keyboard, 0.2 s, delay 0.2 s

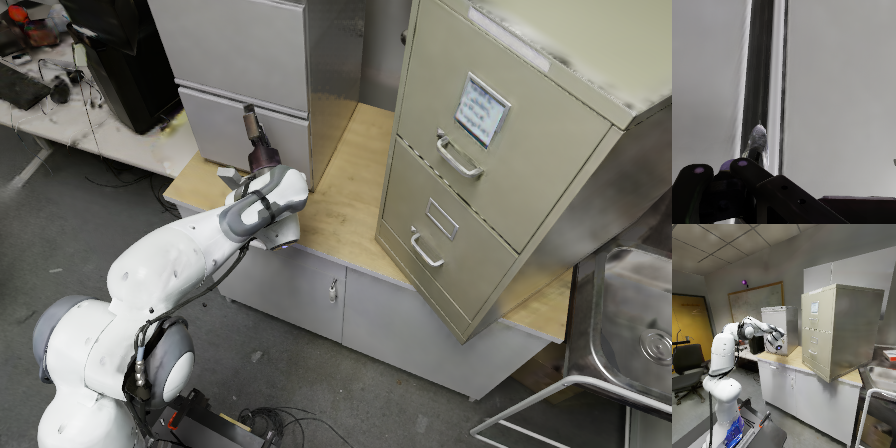R -194 740 818, -26 -26 93, -11 -95 -29, 87. Camera 1104, 1 83 56, 100 -1 0

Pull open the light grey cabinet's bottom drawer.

> d1 r1 w5
